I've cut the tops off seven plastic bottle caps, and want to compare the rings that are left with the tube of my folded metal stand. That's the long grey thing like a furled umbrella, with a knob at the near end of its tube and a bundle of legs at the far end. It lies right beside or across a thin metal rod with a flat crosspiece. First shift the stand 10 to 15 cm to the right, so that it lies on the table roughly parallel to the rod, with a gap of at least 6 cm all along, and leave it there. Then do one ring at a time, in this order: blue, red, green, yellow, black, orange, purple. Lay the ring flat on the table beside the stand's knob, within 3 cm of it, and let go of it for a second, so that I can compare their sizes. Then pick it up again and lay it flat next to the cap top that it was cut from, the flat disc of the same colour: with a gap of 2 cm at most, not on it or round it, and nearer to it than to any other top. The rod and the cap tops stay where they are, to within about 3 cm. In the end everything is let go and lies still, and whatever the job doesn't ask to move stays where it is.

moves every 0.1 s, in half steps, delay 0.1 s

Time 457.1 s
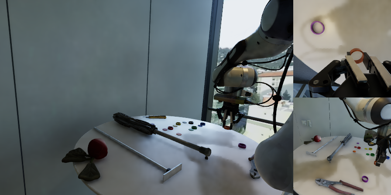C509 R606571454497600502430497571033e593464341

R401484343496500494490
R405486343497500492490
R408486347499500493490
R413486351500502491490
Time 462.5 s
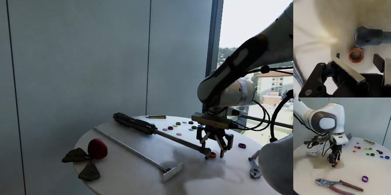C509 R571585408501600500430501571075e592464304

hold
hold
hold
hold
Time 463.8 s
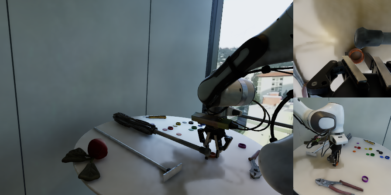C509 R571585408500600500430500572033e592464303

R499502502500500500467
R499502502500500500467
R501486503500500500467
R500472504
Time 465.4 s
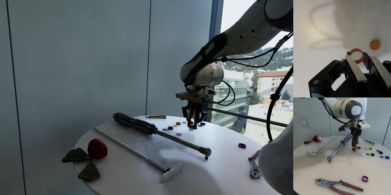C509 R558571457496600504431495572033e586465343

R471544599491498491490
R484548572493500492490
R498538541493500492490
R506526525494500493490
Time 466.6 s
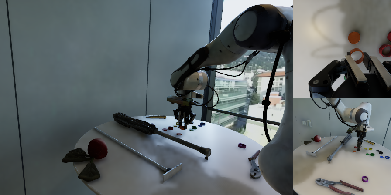C509 R554579470499600501430499572032e582471360

R505502503
hold
hold
hold
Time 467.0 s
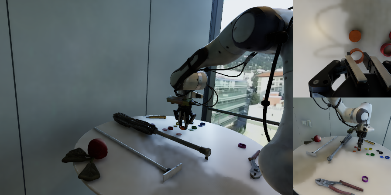C509 R554579471500600500430500572032e582471362

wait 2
R500502500
R500504504
R501514507
R501524512
R501530512
R499532511
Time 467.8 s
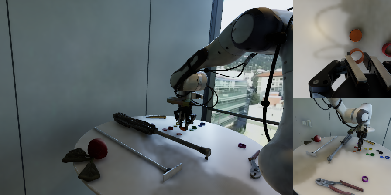C509 R555581471501600499431501572032e582472363

R499526513
R499520513
R498512514506498501490
R498506514506498501490
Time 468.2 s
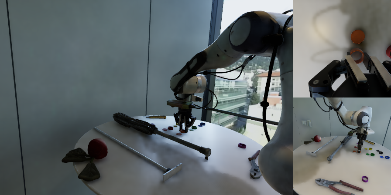C509 R555584471501600497431503572032e582473364

R497504512505498503519
R497504512505500503519
R497504512505500503519
R496504509505500503512
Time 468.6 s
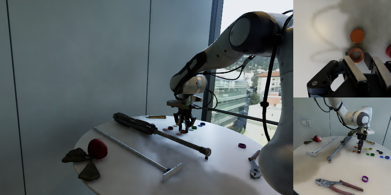C509 R555584472501600499430502572049e582473364

R498490504
R500474500
R511448490
R522422481
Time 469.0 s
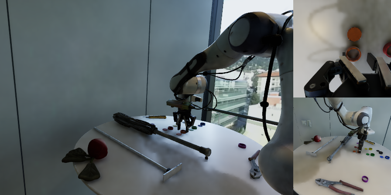C509 R555583474500600501430500572052e582472363

R557418454
R587424428
R616448402496496500510
R633472381495496502510
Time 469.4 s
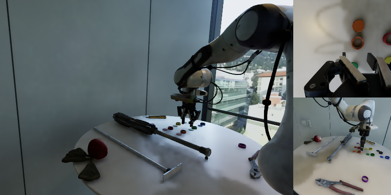C509 R565573471501600503431499573055e585469356

R638486370495496502507
R635492367496496505500
R629492370497496505500
R626492376500496504500
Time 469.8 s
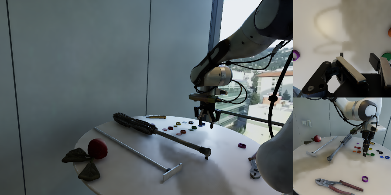C509 R588572456502600499432502573062e590464343

R623494378502494505500
R623494383503494504500
R611502395503494504500
R597508406504494502500
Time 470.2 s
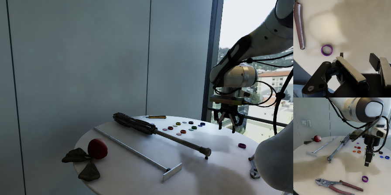C509 R608572441501600498432502573062e593462332

R564518428504494502500
R540526448504494502500
R515524467504494502500
R503518479504494502500
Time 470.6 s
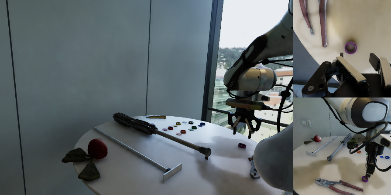C509 R617575433501600499432501573062e594462326

R500510487502494501500
R499502488502494501500
R501500489502494501500
R501498489
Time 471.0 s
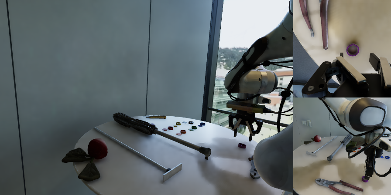C509 R617576433501600499432501573062e594462325

R501498489
R501498489
R500498491
R498498495
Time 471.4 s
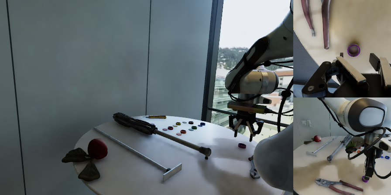C509 R617576432500600500430500572062e594462324

hold
hold
hold
hold
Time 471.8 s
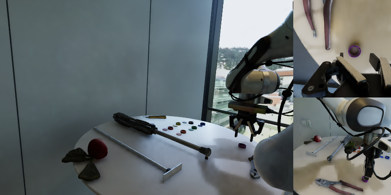C509 R617576431500600500430500571062e594462323

hold
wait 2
R502508501
R500516500
R500530500
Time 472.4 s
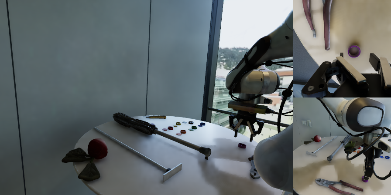C509 R617576431500600501430500571062e594462324

R499542502
R499546502
R501546503
R501534503
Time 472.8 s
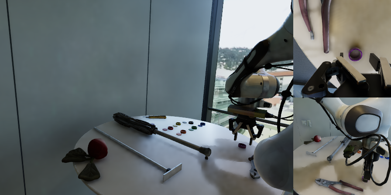C509 R617582431500600501430500571062e594462325

R500524504
R500514504
R500508504
R501506503499502502460
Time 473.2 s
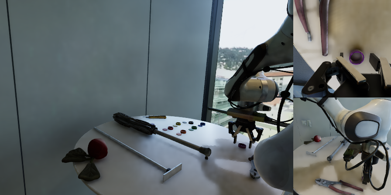C509 R617584431500600500430500571062e595462327

R501506503499502502460
R500506504499502502460
R500504504499500502460
R498502504500500500462
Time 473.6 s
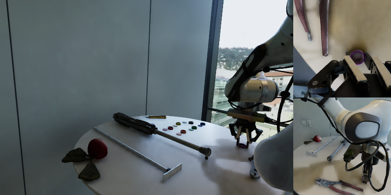C509 R617585431500600500430500571033e595462328

R498500504500500500467
R498486504500500500467
R498470504499500502467
R486438496
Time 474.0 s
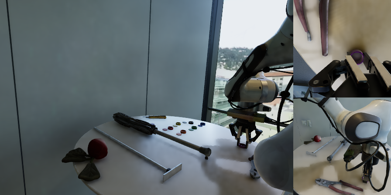C509 R617584431501600501430500571033e595462327

R474410486
R434402462
R400404440
R367430420
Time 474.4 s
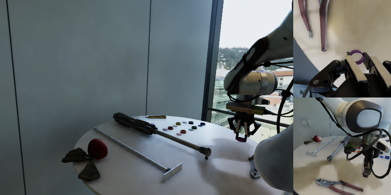C509 R611574431500600501429500570033e594462321

R350456406
R348478396498506499490
R351488393498506499490
R370492400498508499490
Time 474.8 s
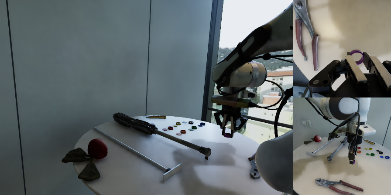C509 R588569421500600500428499569033e593463308

R386492407500508500490
R424492427500508500490
R452494442499508497490
R479494459498506499490
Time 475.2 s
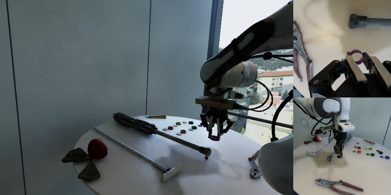C509 R572569412499600501428499569033e593465299

R495494469496506498490
R501496474496506498490
R502496477496506498490
R502496477496506498490
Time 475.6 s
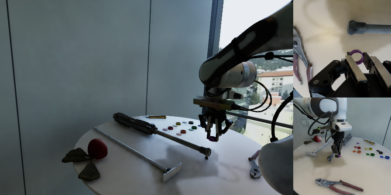C509 R571569411499600501428499569032e593466297

R501494478496506498490
R500494480498506499490
R501494487
R502498492
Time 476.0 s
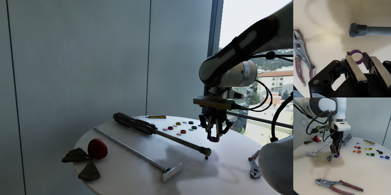C509 R571568409500600500430500571032e593467296

R504500497
hold
R503502504
R501502503
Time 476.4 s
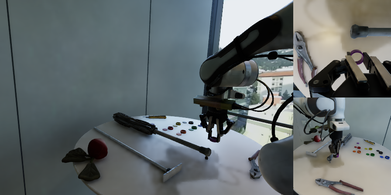C509 R571568408500600500430500572032e593467294

R500500504
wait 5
R498508504
R498518504
R498538504
R500556504
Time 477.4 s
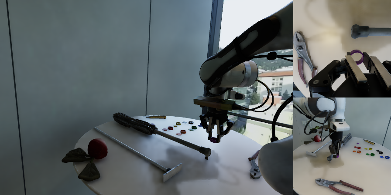C509 R572570408500600499430501572032e593467296

R499570506
R499574506
R495566502
R492558498
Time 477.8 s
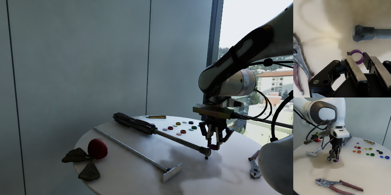C509 R572579408500600498430501572032e592465300

R490540498
R490528498
R492514498
R493508501
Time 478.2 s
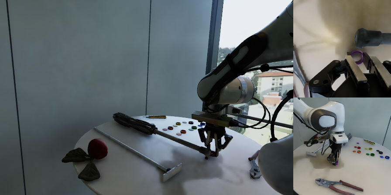C509 R571584407500600498430502571032e591464303

R495506502506500501540
R496504505506500501540
R496504503504502500540
R496504503504502500534
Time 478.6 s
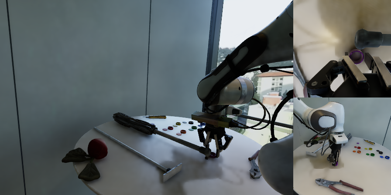C509 R571584407500600498430501571051e591464303

R495504502504500500525
R496504500504500502516
R496502498502500501506
hold
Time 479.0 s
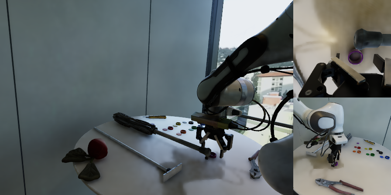C509 R570585407500600500430500571076e591464303

hold
R500496500
hold
hold
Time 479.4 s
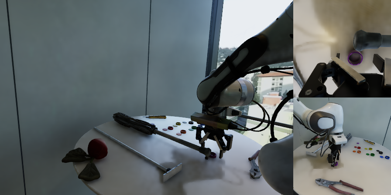C509 R570585407500600500430500571075e591465302

hold
hold
hold
hold
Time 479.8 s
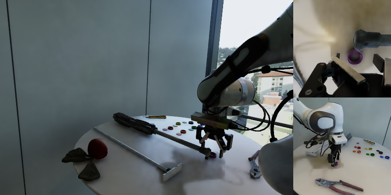C509 R570585407500600500430500572075e592465302

hold
R501502498498500499460
R501504498498500499460
R501504498500500500460
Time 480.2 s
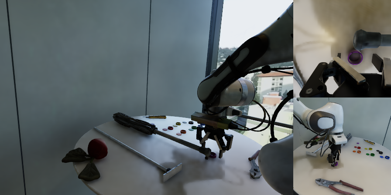C509 R570585407500600500430500572062e592465302

R500502500500500500460
R500502500500500500460
R499500502500500500460
R499500502500500500467
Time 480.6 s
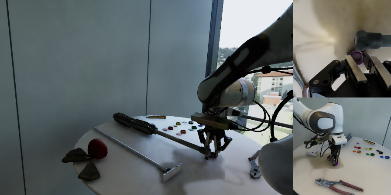C509 R570585407500600500430500572033e592465302

R499500502500500500467
R499488502500500500467
R499474502
R495446524500502500490
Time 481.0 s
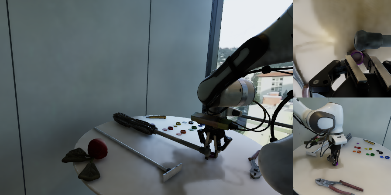C509 R570585407500600501430499572033e592465302

R493422543498506499490
R480418581496512498490
R469426614496516498490
R457456639495520497490
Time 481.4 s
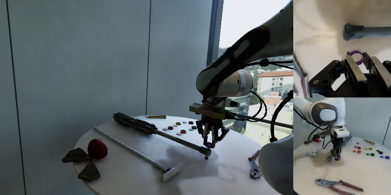C509 R567573416499600504433496574033e591464305

R447486652490522498490
R437506658486522496490
R433516663486522496490
R429518666489522495490
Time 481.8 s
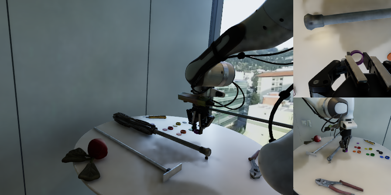C509 R558569436497600505442495581033e588462323

R429516666489522495490
R427514662489522495490
R425510661491522496490
R419510661492522494490
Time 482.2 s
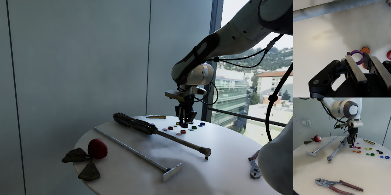C509 R547570458497600503452496587033e583466347

R415510659492522494490
R413512658492522494490
R413514658494524495490
R422516649494524495490
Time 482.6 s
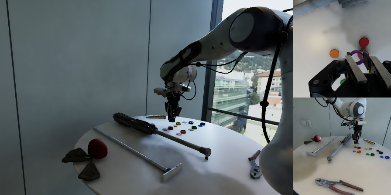C509 R533569478498600502461497592033e578476367

R430518642494524495490
R445530618494520495490
R458542600495518496490
R475552572495514496490
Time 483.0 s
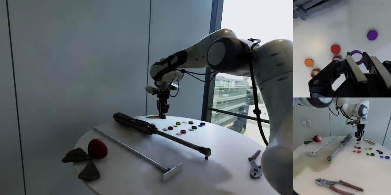C509 R523572494498600501471498596033e571490382

R489554552496510494490
R500542533498506495490
R508530521498504495490
R510516511498504495490
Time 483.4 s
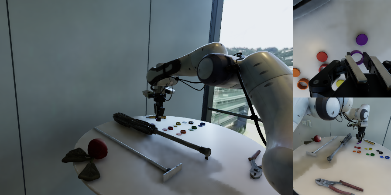C509 R520578500498600501474499597033e568498388

R511508510498504495490
R512506508498502495490
R513508506498502495490
R514510504496502494490
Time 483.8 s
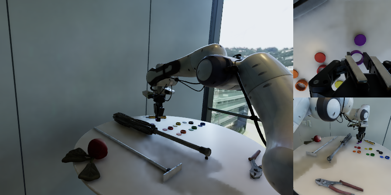C509 R520578500498600501474498597032e568500389

R514512504496502494490
R511510505
R506508505
R504502502
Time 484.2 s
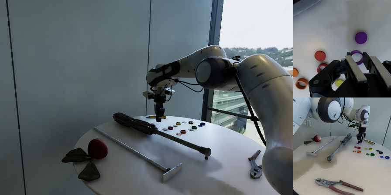C509 R521579501500600500475500597032e567501390

R500498500
hold
hold
hold
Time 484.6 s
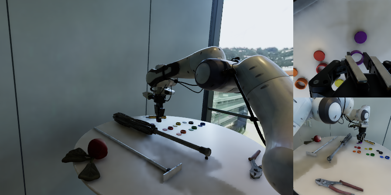C509 R521579501500600500475500597032e567502390

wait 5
R500502500
R496502503
R494510504
R491520509
R491530509
R493536510
R495530511
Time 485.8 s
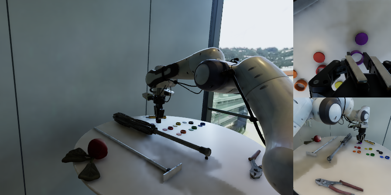C509 R521582500501600498475502597032e567503391

R494522513
R493512515
R492506516505500503490
R492504516505500503519
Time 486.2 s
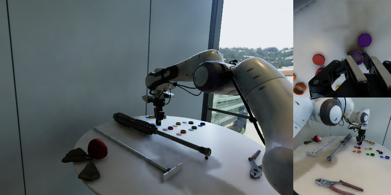C509 R521585500501600497475503597032e566504391

R492504516505500503519
R492504516505500503519
R492504516505500503512
R493486515
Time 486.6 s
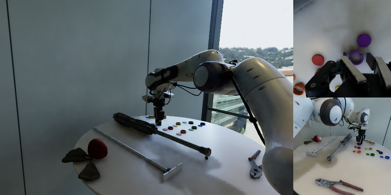C509 R521585501501600498475502597052e566504391

R495470511
R497430507
R499398502
R501380494498500499536
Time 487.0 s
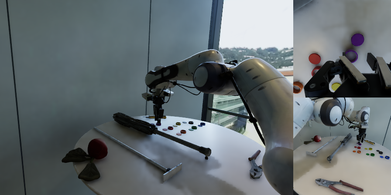C509 R520578503500600501475499597052e566505391

R502376490498500499536
R503404488496500500532
R503434488496498500523
R502466490496498500513
